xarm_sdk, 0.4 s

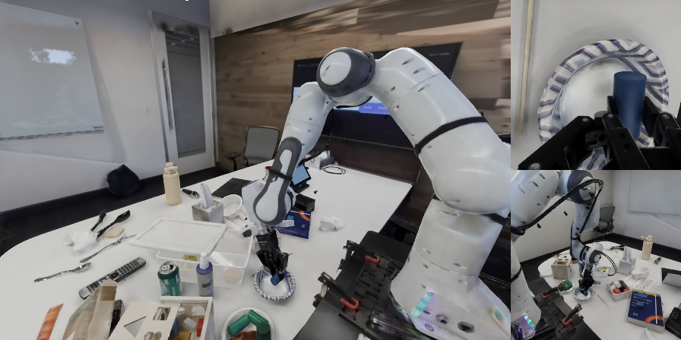R 377 70 53, -42 1 -91, -91 2 42, 28. Camera 78 553 654, 62 -71 -34, -75 -67 3
arm.set_servo_cartesian([376.8, 70.4, 53.4, 155.4, -0.2, -91.2])
arm.set_gripper_position(274)

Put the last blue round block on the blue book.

arm.set_servo_cartesian([398.9, 17.0, 86.1, 161.5, 0.5, -97.5])
arm.set_gripper_position(0)
